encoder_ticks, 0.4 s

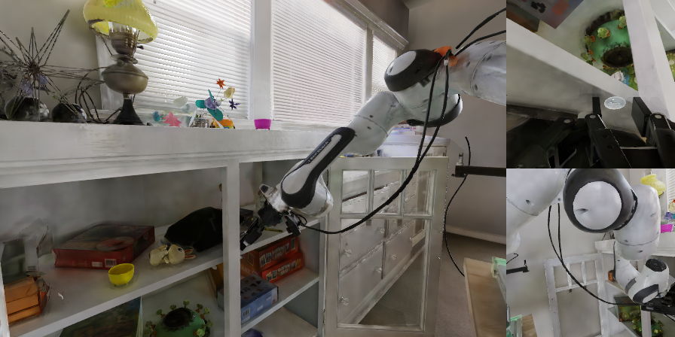R joints -49 66 40 -108 -21 186 -48, 704 -37 -375, 54 36 -76, -54 84 1, 36. Camera 193 559 -35, 61 -78 -11, -79 -61 -1
1487,2801,2502,814,1813,4160,1507,36

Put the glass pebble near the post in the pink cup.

1484,2801,2504,813,1812,4158,1502,36
